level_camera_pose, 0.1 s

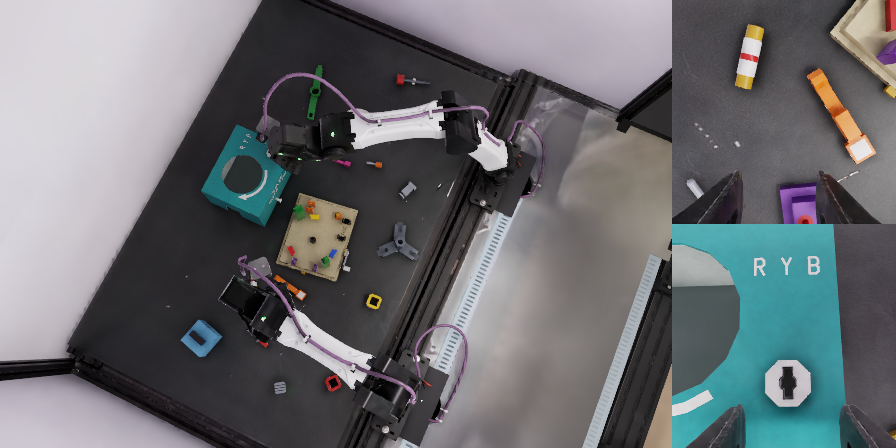R -129 1218 452, -54 80 25, 42 1 91, 39. L -147 1246 110, -12 95 28, 93 1 37, 31. Camera 1369, 0 98 22, 100 0 0
R468804363446580525542501591039 L463812277488595528593501537031

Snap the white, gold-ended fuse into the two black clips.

R467806363446581524542501591040 L456817282492595529598501522030
